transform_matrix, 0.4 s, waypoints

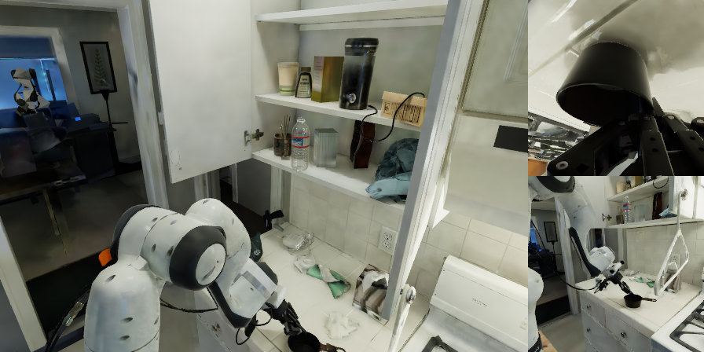R 537 -35 44, 33 -57 -75, 77 62 -14, 4. Camera -82 -394 895, 70 59 -39, 64 -77 0
matrix: -0.549 0.770 0.326 0.537 0.536 0.624 -0.569 -0.035 -0.641 -0.137 -0.755 0.044; gripper: 0.004

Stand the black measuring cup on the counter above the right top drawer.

matrix: -0.545 0.774 0.323 0.535 0.540 0.618 -0.571 -0.035 -0.641 -0.137 -0.755 0.044; gripper: 0.038
